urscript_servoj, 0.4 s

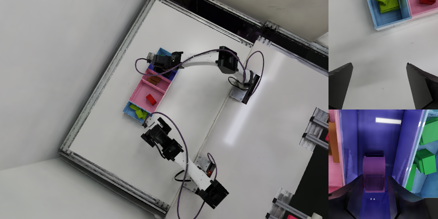R joints 21 128 102 -43 7 15, 455 -138 57, 37 2 -93, 8 -100 1, 39. L joints -17 78 54 -26 -1 0, 329 207 142, 61 -17 -78, -28 -96 -1, 88. Camera 276 203 1336, 6 -10 -99, -88 -48 0
servoj([0.3727, 2.2278, 1.7731, -0.7450, 0.1195, 0.2661]) # right
rq_move(144) # right
servoj([-0.2997, 1.3666, 0.9390, -0.4564, -0.0203, -0.0067]) # left
rq_move(0) # left

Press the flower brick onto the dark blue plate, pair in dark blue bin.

servoj([0.3684, 2.1847, 1.8767, -0.8897, 0.1149, 0.2632]) # right
rq_move(147) # right
